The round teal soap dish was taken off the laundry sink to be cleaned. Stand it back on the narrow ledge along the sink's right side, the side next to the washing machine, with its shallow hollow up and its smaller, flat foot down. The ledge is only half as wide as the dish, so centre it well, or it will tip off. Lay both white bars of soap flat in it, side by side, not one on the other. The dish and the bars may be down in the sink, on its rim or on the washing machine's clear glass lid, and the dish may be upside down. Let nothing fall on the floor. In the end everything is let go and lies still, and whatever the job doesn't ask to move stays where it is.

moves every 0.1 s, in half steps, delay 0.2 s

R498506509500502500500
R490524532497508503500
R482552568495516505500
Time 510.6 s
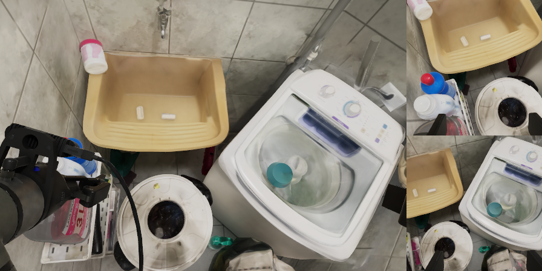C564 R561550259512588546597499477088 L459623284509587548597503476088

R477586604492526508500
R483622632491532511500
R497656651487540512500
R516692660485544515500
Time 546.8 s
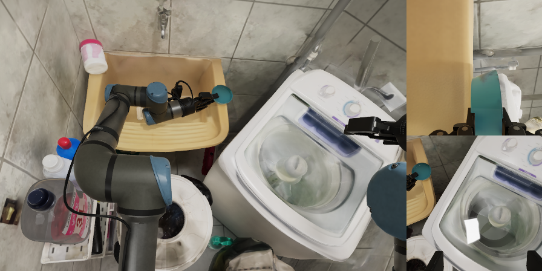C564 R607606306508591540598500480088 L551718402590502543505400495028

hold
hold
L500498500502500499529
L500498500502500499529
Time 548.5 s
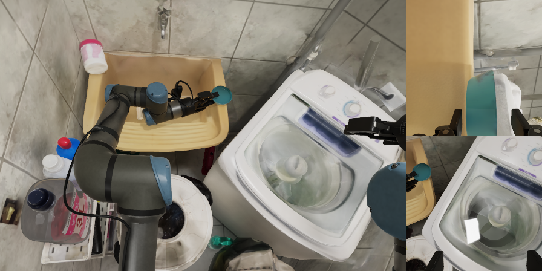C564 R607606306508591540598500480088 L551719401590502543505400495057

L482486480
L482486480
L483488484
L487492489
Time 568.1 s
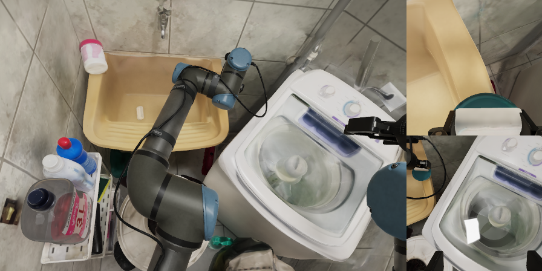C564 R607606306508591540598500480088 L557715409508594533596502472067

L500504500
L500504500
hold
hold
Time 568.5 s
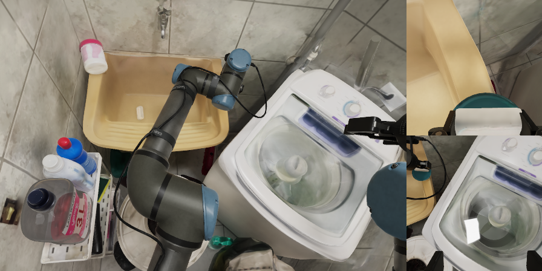C564 R607606306508591540598500480088 L557716409508594533596502472067

hold
L500500500500500500522
L500500500500500500522
L500500500500500500522
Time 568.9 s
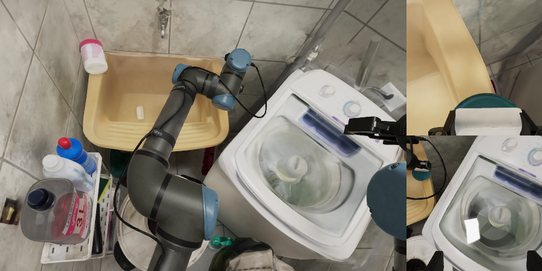C564 R607606306508591540598500480088 L557716410508594533596502471067

L500500500500500500513
hold
hold
hold
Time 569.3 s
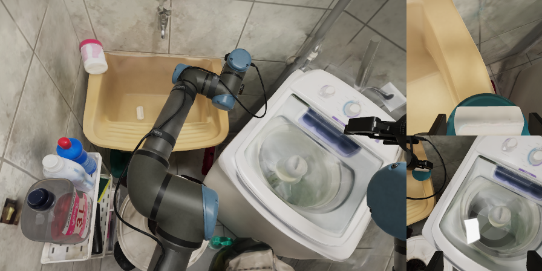C564 R607606306508591540598500480088 L557716409508594533596502471088

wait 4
L499488498
L499476498
L499466498
L500460500
L500460500
L500458500
L500462500
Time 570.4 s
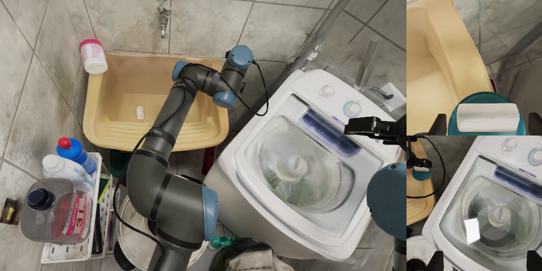C564 R607606306508591540598500480088 L557710409508594532596502471088

L500472500
L500484500
L501492502
L501492502
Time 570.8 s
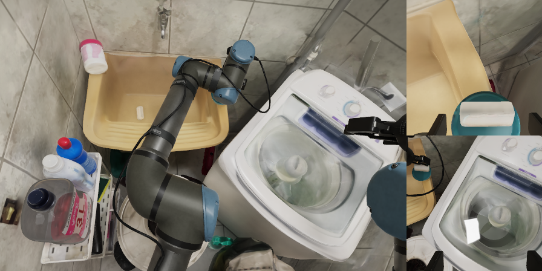C564 R607606306508591540598500480088 L557707409508594532596502471088

L501494502
hold
hold
L498500501500496500500
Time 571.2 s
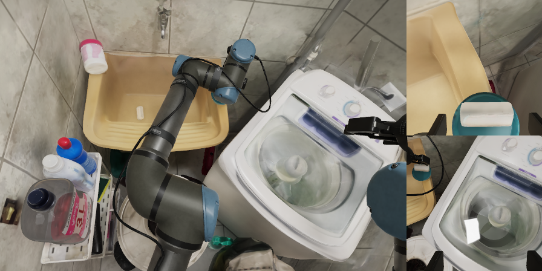C564 R607606306508591540598500480088 L557706409508594533596502472088

L492500502501486498500
L482500503502472493500
L474500503505460488500
L464494506508450485500
L459496503510442483500
L456496498509438481500
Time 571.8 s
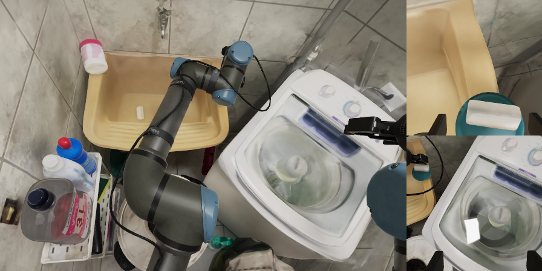C564 R607606306508591540598500480088 L553706410506593536600496493088

L454496492509436479500
L454496490509440479500
L457496487509444481500
L461496486510452483500
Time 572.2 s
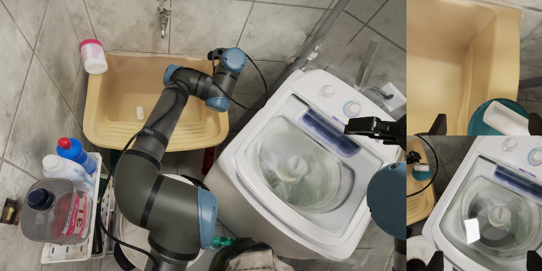C564 R607606306508591540598500480088 L545707409502590543593483532088

L470494488506462486500
L479494491506478490500
L493496496503490495500
hold
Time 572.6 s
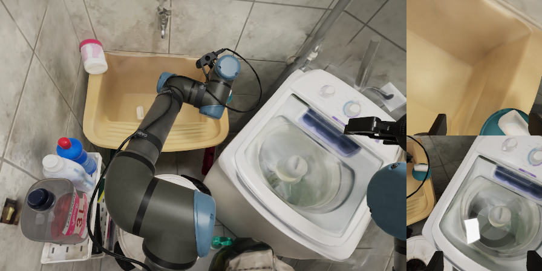C564 R607606306508591540598500480088 L539706406499588547581473553088

L501496502
L501496502
L501496502
hold
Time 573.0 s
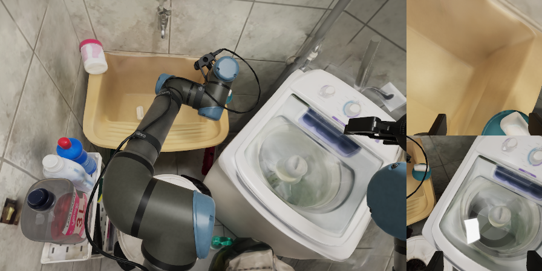C564 R607606306508591540598500480088 L538706406499588548580472554088

hold
L492506502498498501500
L472524510494488500500
L441552521490472501500
L408582528485456500500
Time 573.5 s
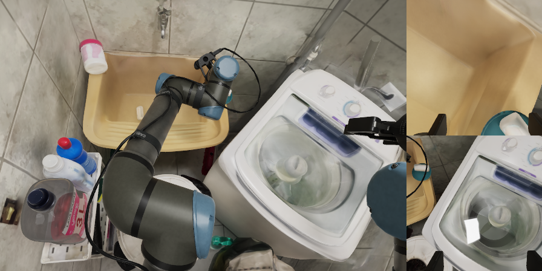C564 R607606306508591540598500480088 L537707407498589546579473555088

L383604529482446501500
L361620525480438502500
L347628518481432505500
L338632506481428507500
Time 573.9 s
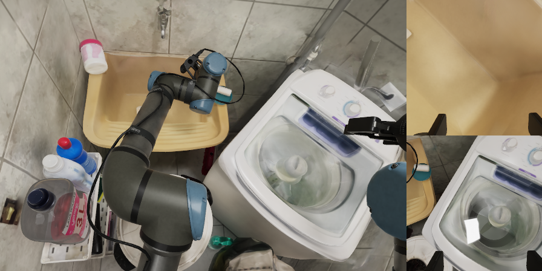C564 R607606306508591540598500480088 L518724412484593534557481580088

L335630497482426509500
L340624485482430511500
L348614478485434515500
L365600472487442514500
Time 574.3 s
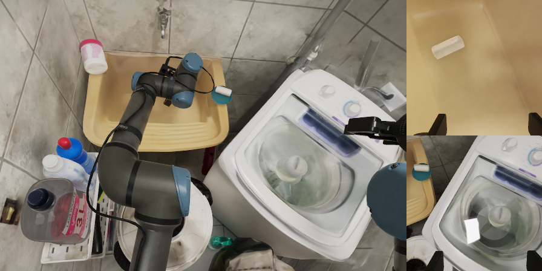C564 R607606306508591540598500480088 L492744412470594515522492597088

L388582471491452513500
L415564472494464510500
L447540482496478507500
L476520490499490502500
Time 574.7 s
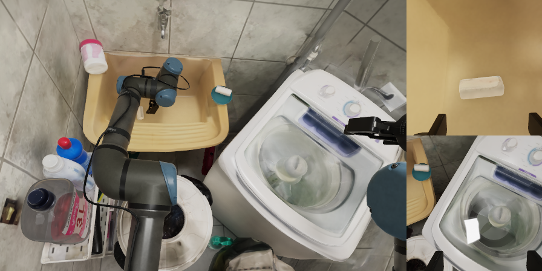C564 R607606306508591540598500480088 L467762407460591495485499599088

L493508498
hold
hold
hold
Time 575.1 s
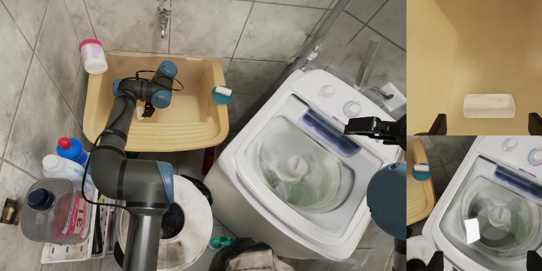C564 R607606306508591540598500480088 L464764406459591492481500598088

hold
L496510501
L492518502
L490524503
L491522505
L491520505
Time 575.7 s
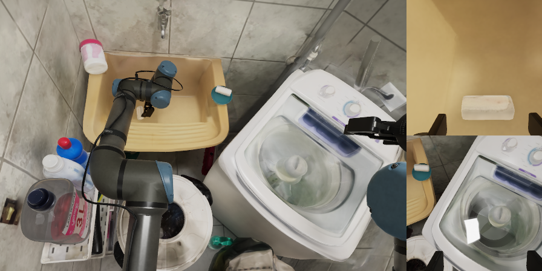C564 R607606306508591540598500480088 L463766406459591492481500598088

L493516504
L494516500
L496514499
L494514500
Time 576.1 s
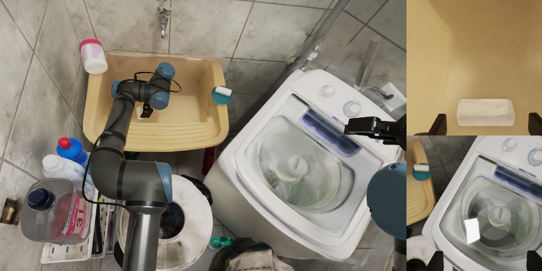C564 R607606306508591540598500480088 L462769407459591492481500598088

L495516497
L495514497
L496512499
L496510499
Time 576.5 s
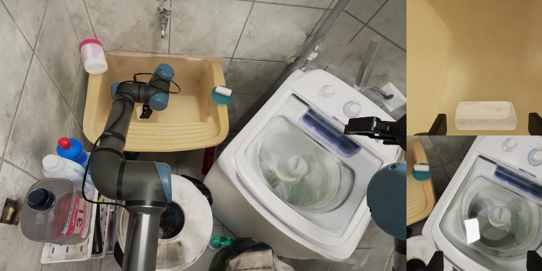C564 R607606306508591540598500480088 L461772406459591492481500598088

L496510499
L498508499
L498508499
L498506501
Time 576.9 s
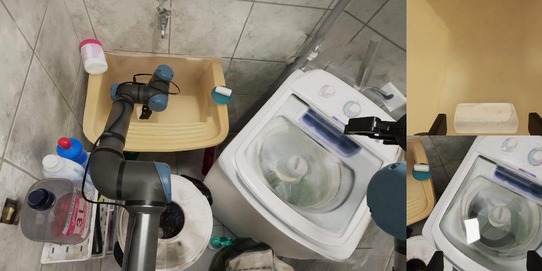C564 R607606306508591540598500480088 L460773406459591492481500598088

L498508499
L498508499
L496508499
L496504501
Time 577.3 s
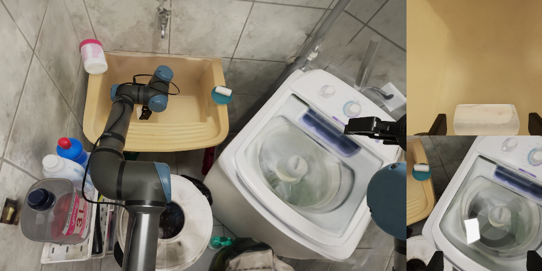C564 R607606306508591540598500480088 L460774406459591492481500598088

L496506499
L498508499
L498506501
L498508499
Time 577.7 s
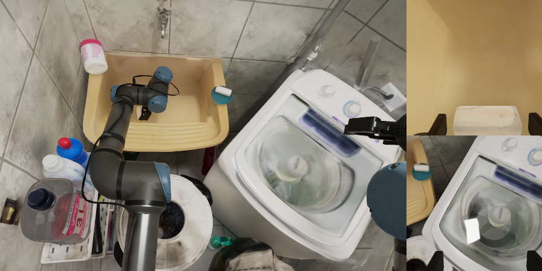C564 R607606306508591540598500480088 L460775406459591492481500598088

L498506499
L498504499
hold
hold
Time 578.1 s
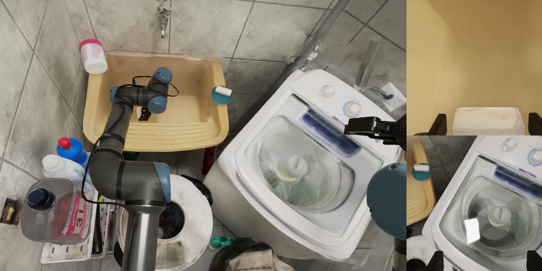C564 R607606306508591540598500480088 L459776406459591492481500598088

hold
L499500502501502502460
L499500502501502502460
L501500502500500500460
L502502499500500500460
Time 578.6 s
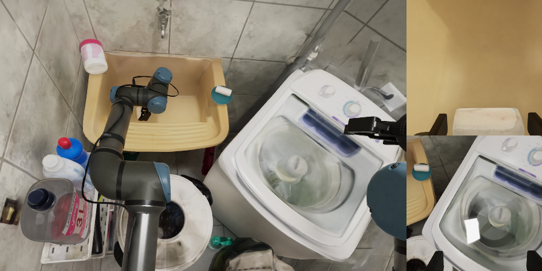C564 R607606306508591540598500480088 L459776406458591493482499598069

L502502499500500500460
L499502498500500500460
L499502498498500501460
hold
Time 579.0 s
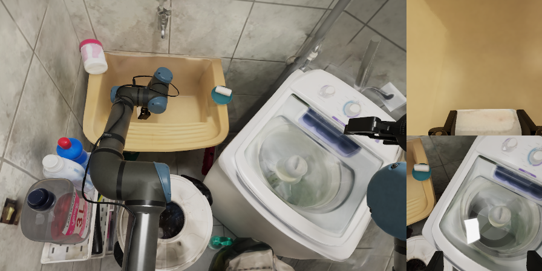C564 R607606306508591540598500480088 L459776406458591493481499598066

hold
hold
hold
L501490498
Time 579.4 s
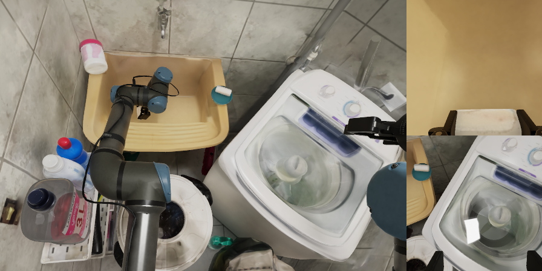C564 R607606306508591540598500480088 L459776406458590492481500598066

L503478497
L505468496
L505460503
L504460501
L504460501
L504470501
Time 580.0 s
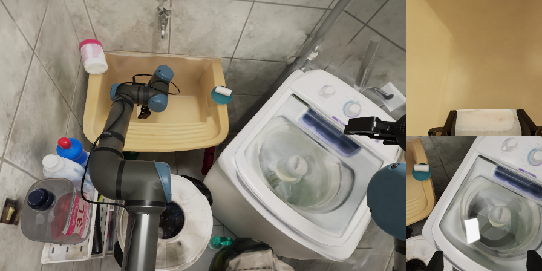C564 R607606306508591540598500480088 L460771405458590492481500598066

L502482501
L501492502
L501492502
L501492504
